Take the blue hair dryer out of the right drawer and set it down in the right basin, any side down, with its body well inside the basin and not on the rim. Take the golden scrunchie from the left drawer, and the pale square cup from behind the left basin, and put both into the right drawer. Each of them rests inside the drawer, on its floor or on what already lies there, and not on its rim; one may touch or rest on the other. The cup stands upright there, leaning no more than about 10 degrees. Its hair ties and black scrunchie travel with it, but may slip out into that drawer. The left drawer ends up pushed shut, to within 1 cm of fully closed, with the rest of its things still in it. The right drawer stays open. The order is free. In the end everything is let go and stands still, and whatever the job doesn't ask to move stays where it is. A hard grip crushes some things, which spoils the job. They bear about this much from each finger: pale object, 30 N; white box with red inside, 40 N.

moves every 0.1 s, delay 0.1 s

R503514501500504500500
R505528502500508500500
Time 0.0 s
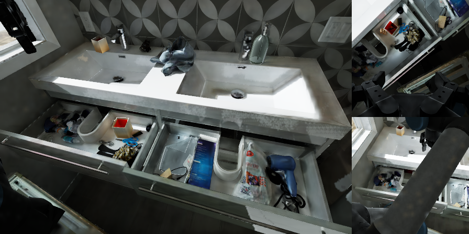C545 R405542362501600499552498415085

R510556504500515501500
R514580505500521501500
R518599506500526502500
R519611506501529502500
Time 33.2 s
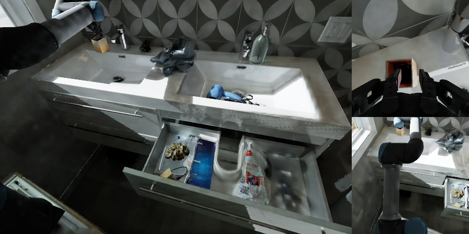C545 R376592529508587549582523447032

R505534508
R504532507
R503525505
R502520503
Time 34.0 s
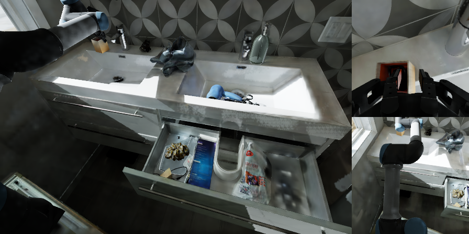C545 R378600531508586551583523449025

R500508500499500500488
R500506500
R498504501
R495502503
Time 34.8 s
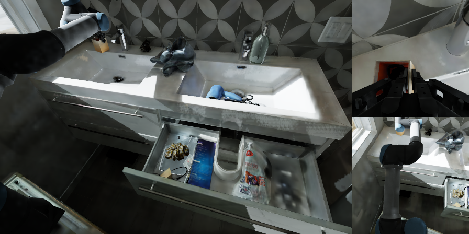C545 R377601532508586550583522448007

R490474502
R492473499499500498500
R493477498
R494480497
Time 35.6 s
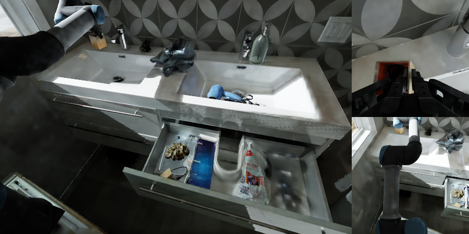C545 R375595532510587548583520448007

R496488499
R496489499
R496489499
R497492500
R498495500
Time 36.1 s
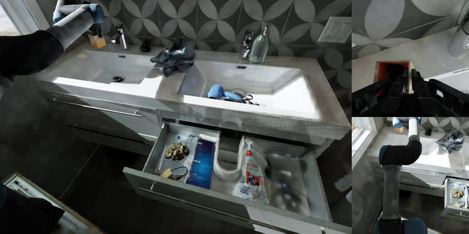C545 R374593532510587549583520448007

R499498500
hold
hold
hold
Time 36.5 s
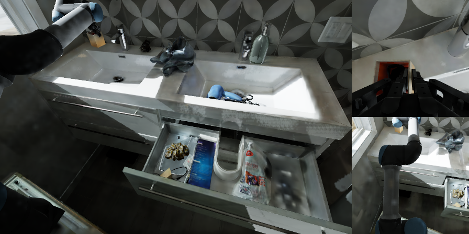C545 R374592532510586549583520448007

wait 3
R501502500
R501502500
R501502500
R497499488
R493497477
R486491455500502500500
R479486437500503500500
R475482416500505500500
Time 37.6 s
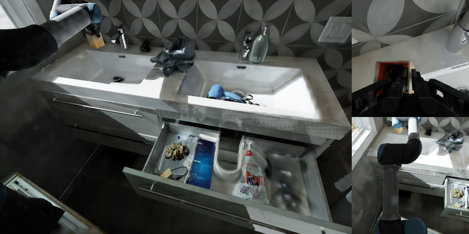C545 R373592527510587549583520448007

R473479401500506500500
R483479390501508500500
R494480384501510501500
R516484385501512501500
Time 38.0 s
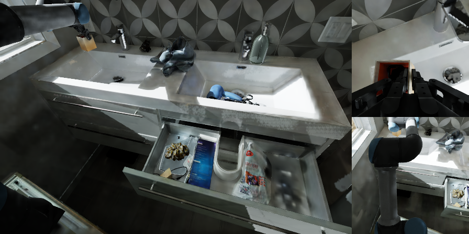C545 R368587506512587548580520444007

R535488387501514501500
R555492395500516500500
R570496401500518500500
R579498407500518500500
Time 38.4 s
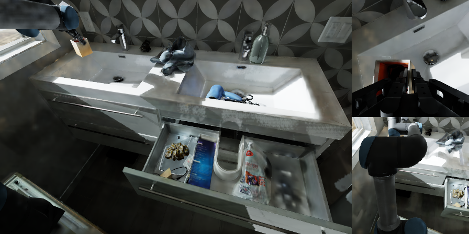C545 R374584480517586547573521435007

R584499410500519500500
R587500412500519500500
R588500412500519500500
R589500413500519500500
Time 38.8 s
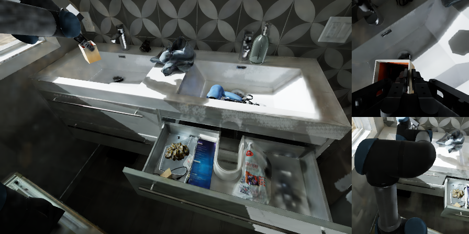C545 R394584458524587544563521425007

R589501413500519500500
R589501413500519500500
R589501413500519500500
R588501413500519500500
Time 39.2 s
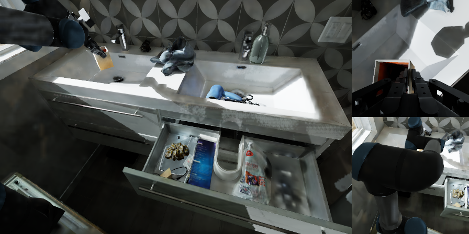C545 R415584438531587540550521416007

R588501413500519500500
R589502414500519500500
R589503415500519500500
R591504417500520500500
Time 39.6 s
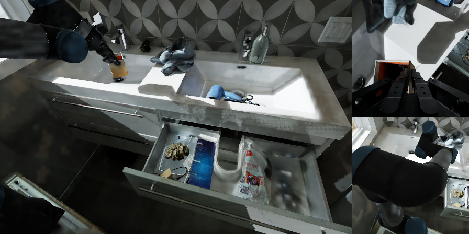C545 R437584417537586534536521409007

R592506418500520500500
R594508421500520500500
R595510423500520500500
R597513425500521500500
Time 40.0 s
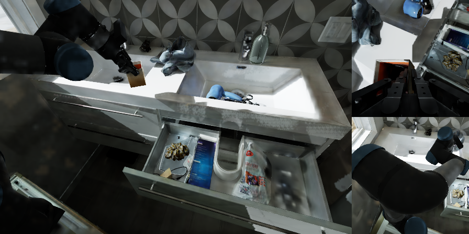C545 R459585398542586527520521404007

R599515427500521500500
R600519430500522500500
R602521433500522500500
R604524437500522500500
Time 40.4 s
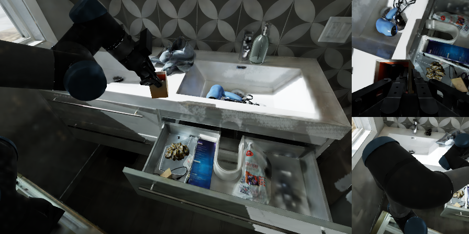C545 R483588381546586520503521402007

R605525439500522500500
R606528442500522500500
R607529444500522500500
R608531446500523500500
